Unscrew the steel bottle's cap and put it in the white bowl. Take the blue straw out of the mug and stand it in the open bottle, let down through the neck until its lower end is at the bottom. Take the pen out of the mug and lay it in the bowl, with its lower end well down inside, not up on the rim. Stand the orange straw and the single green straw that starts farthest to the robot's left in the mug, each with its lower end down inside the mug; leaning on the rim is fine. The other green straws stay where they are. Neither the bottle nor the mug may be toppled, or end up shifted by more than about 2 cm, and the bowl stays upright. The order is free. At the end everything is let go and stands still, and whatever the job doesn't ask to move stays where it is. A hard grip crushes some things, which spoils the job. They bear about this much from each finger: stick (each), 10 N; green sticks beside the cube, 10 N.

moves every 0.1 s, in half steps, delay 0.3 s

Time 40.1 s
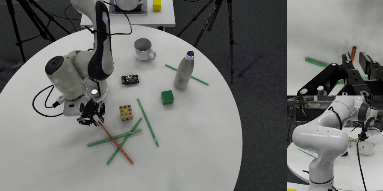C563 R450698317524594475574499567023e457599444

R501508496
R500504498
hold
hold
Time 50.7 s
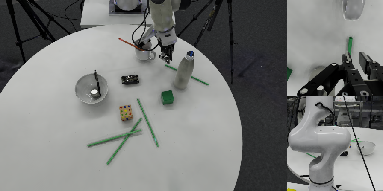C563 R533694400522597487551500586022e490548479

hold
hold
hold
R500506500
R500510500
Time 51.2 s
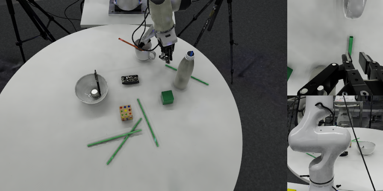C563 R533693400522597487551500586022e490548478

R500516498
R501516496
R501514494
R501512494
R503512495
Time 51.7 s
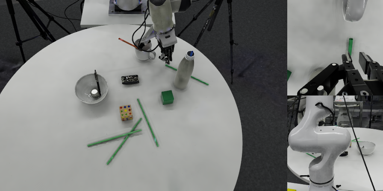C563 R533696400522597488551499586022e490549477

R503512497
R503514497
R503514497
R503514495
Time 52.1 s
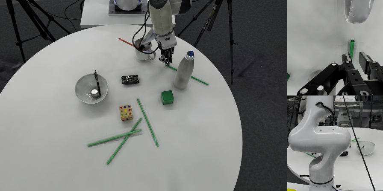C563 R533699400522597488551499586022e491551475

R503512495
R503512497
R503512497
R501510496
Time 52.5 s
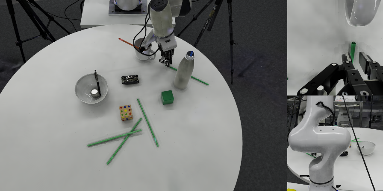C563 R534701400522597488551499586022e491552473

R501508496
R500508498
R502510499
R501510496
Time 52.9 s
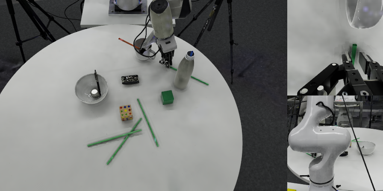C563 R534703399522597488551499586022e491554471

R501510496
R500512498
R500514500
R500500500
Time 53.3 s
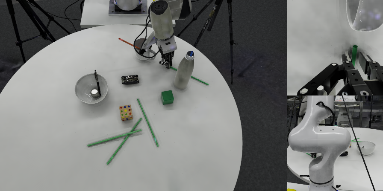C563 R534704399522597487551500586022e491554470

hold
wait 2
R500500498500500500485
R500500498500500500485
R500500498500500500488
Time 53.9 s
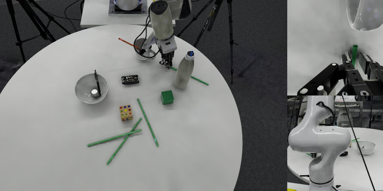C563 R534704399522597487551500586022e491554470

hold
hold
R500500500
R500484500
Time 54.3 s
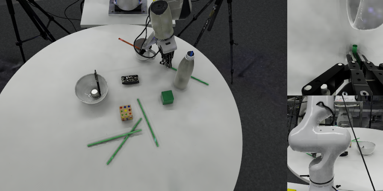C563 R534704399522597487551500586007e491554471

R500470500
R493436513
R487414528
R485410535
R485422533
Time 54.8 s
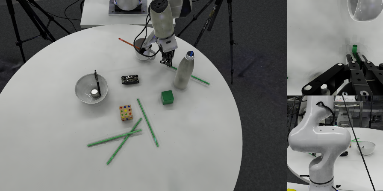C563 R534695400523597487551500586007e490549478

R491464518
R494492507
R500506500
hold
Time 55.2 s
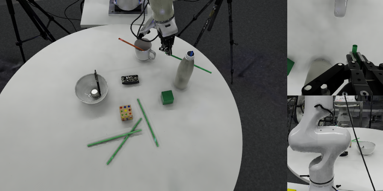C563 R532682405522597487551500586007e488542489

hold
hold
hold
R485482500500494508500
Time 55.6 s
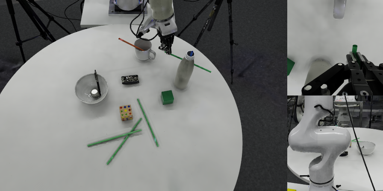C563 R532683405522597487551500586007e487541490

R473464501502488515500
R456438503506484526500
R450428502507480531500
R447424499506478533500
R449428499507478531500
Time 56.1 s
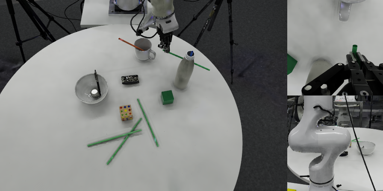C563 R525674405510599491541504591007e486539496

R449428499507478531500
R449428499506478533500
R449426499506478533500
R449428499507478531500
